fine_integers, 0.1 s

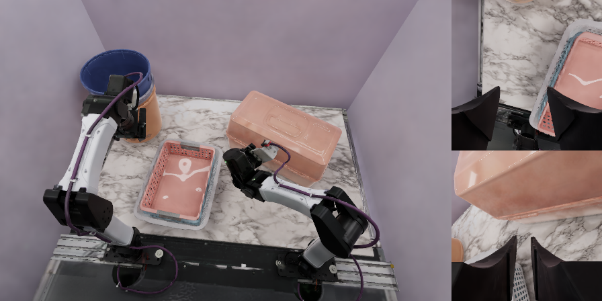R 361 -65 162, 92 -19 -33, -35 -77 -54, 18. L 323 337 263, 44 23 -87, 19 -97 -16, 67. Camera -137 -14 939, 54 3 -84, 8 -100 2
36115,-6510,16195,-21958,9411,-16553,1840,32261,33700,26349,-28506,-2150,-6908,6741

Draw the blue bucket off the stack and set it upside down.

38985,-4049,16176,-20238,10660,-17167,1092,33996,35031,28729,-27486,-4355,-8142,6368
